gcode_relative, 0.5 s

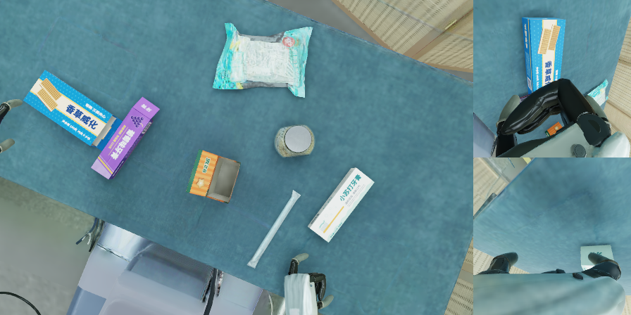R 264 -348 65, 37 -48 -79, 61 77 -18, 97, tips -12 75 130, -25 161 133, -25 77 86, -40 78 73, -56 70 69. L 334 409 197, 46 -35 -81, 84 -12 53, 92, tips 11 71 132, 25 151 141, 32 71 99, 44 75 81, 57 70 67. Camera 407 -81 1086, 5 2 -100, 39 -92 0

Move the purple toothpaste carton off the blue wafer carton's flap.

T1 G91 G1 X0.0 Y0.0 Z0.0 A0.0 B0.0 C0.0 S102.4
T2 G91 G1 X-5.0 Y-39.0 Z-27.1 A9.3 B1.3 C-18.1 S80.8
T2 M100 (thumb) -0.4 4.3 -2.2
T2 M100 (index) 0.4 -4.9 0.9
